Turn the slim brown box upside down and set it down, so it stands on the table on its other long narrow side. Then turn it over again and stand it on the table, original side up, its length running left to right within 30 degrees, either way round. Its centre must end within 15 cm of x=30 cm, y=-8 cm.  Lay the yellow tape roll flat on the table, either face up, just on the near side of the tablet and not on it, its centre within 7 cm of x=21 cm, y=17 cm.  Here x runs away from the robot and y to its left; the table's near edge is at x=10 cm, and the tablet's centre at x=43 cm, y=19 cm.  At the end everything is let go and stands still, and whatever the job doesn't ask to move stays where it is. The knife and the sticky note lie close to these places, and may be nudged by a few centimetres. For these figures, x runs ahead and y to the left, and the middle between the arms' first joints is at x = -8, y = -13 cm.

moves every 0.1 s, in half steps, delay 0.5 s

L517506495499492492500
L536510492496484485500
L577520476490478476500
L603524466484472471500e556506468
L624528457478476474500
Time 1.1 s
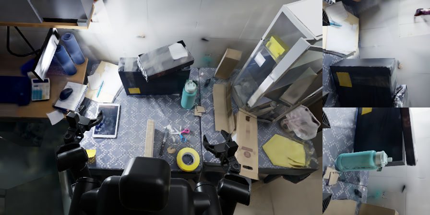C562 R568745344474528592596501527094e561767221 L410744379530525592595500469095e415775261

L620540444467472480500e500500488
L639548427456476487500
L660556410445480491500
L678562391431488501500e349468567
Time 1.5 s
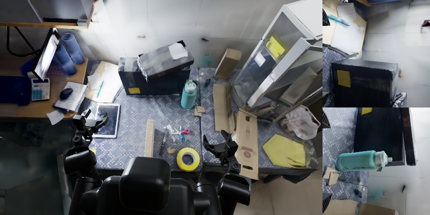C562 R568745344474528592596501527094e561767221 L421748376519526595598485484095e423777259

L672574376422492504500e104276681
L652584375419496509500e098204731
L628660348389496523500e173068816
L538716362383482534500e261084773
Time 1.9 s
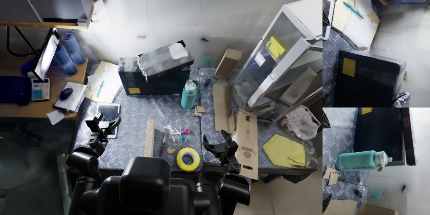C562 R568745344474528592596501527094e561767221 L434752373511535593597476497095e420776261

L470772370363466557500e360062763
L429790387356458576500e441086729
L413782401358456590500e510130700
L386762429370452601500e544178657
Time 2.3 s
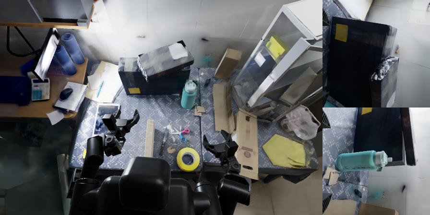C562 R568745344474528592596501527094e561767221 L472729367532525591592467477095e399764278

L375724456390454604500e568234618
L383652483425460589500e570294578
L423576500458474560500e561356546
L473514514490492523500e532434517
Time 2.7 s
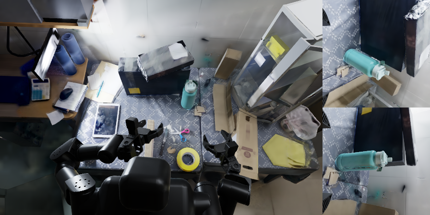C562 R568745344474528592596501527094e561767221 L498740347549553569587462468095e389735307

L497498506
hold
hold
hold
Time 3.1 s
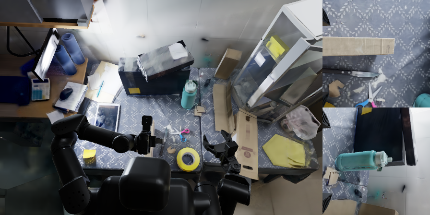C562 R568745344474528592596501527094e561767221 L485769339504594534600498495095e396706323

hold
L497514506
L496530510
L496554512e512496504
Re524484479 L496572510e517496507
Re530478475 L492566509501498504486
R507506497 L493556505500498502486
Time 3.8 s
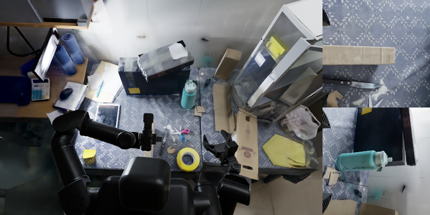C562 R568745344474528592596501527094e562767221 L485769340503594534600499494095e399699325

L500542500500500500475
L500530500500498500481e517490507
Re526480480 L502516500500498500460e517482507
Re525482482 L497502504502500502460
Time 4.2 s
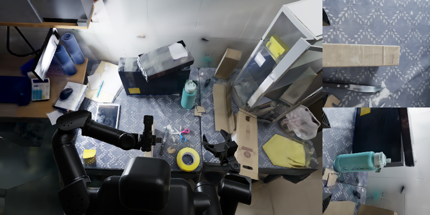C562 R568745344474528592596501527094e563766220 L484781342502594535600500495093e401700326

R504504499 L500500502500500500460
L502500502500500500460
L502500500500500500462
L502500500500500500464
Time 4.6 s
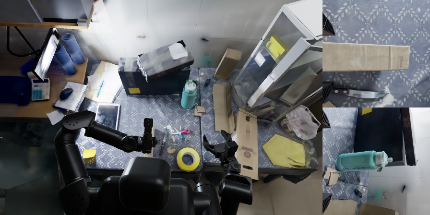C562 R568745345473527593596501527094e565765218 L484787342502594534600499496063e403701326

L502502500500500500464
L502502500500500500464
R479504505494498511500 L499476506499500494490
R460510510490496523500 L496452512500500486490
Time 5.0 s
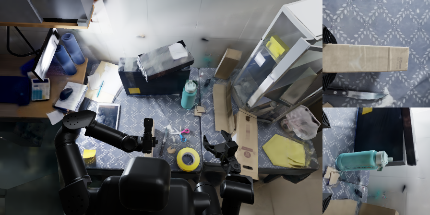C562 R568746344474528592596501527094e567763217 L484787342502594534600500495036e403700327

R432510517484492536500e498534575 L491434529502500464490
R411518522478490547500e481544606 L490434539498500447490
R411516526478488549500 L479448545497496441490
R408514528480488551500 L481458543499498441490
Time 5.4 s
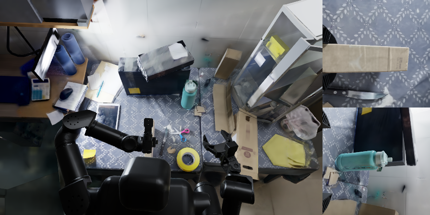C562 R567747344472529592596505527094e567765220 L484787342503594533600499495036e399699324

R412510528479490553500 L479472539499498443490
R415524523475490555500 L479476543497496443490
R411526522473488554500e503500496 L477480545497496443490e450538431
R407524522473486552500e515496482 L474484546497496443490e466538446
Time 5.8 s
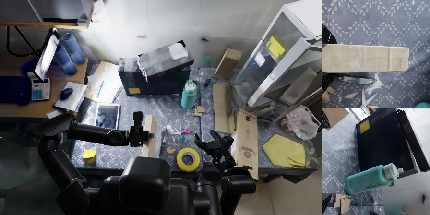C562 R551752347458533584588538529094e563771235 L483775348534588532594465495036e382699313

R406536515472486550500 L475488545497496443490
R404532517473486552500 L475490543497496443490
R404528519473486554500e490502498 L475492545497498443490
R403524521473488552500e500500498 L475496545497498445490
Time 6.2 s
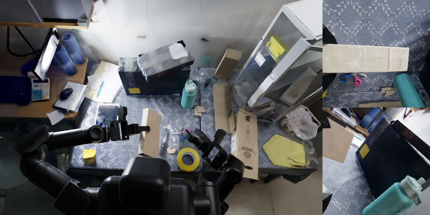C562 R534753353441525577564572526094e556775246 L480769356568566531570429496037e367704298

R413528512477488543500 L479500539495498453490
R421522510482490538500 L483502532496498461490
R445512511487494528500e505500507 L488502524498498473490
R458506509491494521500e526496504 L491502517499500482490
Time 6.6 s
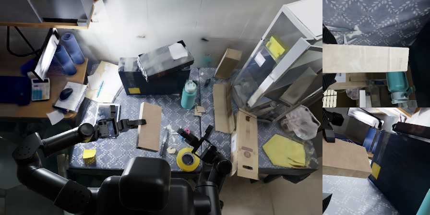C562 R516758357427513567530594515094e554775245 L477765364590531530533406498037e364710294

R478508500495496507500 L497498508500500490490
R488502498 L499500504e502512498
R498496500 L502496502
R496498499 L500494502
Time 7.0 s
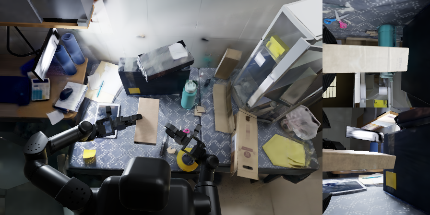C562 R501763360422501562503600503094e553775246 L473764370595504531505400500037e367715297

R496498499 L497494504
L498496502
hold
hold
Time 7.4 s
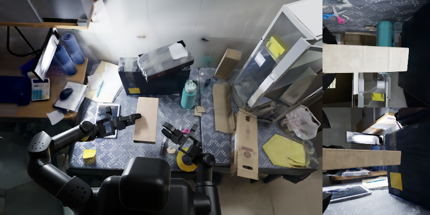C562 R499764361421500561500600500094e555775246 L473764371595501531500400501037e369717298

hold
hold
hold
hold
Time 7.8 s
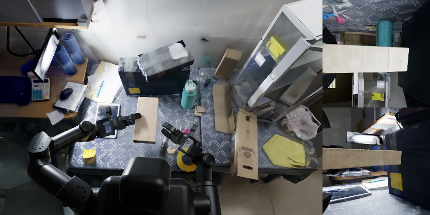C562 R499764360421500561500600500094e555775247 L472764371595501531500400501037e369718298

R488500510
R476500522
R457498540500498500491e512500538
R445498550500498500491e516498549
R446500544500498500481
R453500537500498500485
R469500527500500500479e517494531
R478500521500500500485e533492524
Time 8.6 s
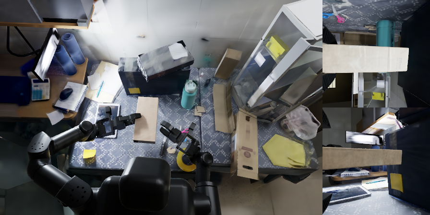C562 R494763365421499561499600500094e553775250 L473764371595500531500400500037e369718298

R487506508498498498460
R494500501500498500460
R502502500500500500460
R502504500500500500460
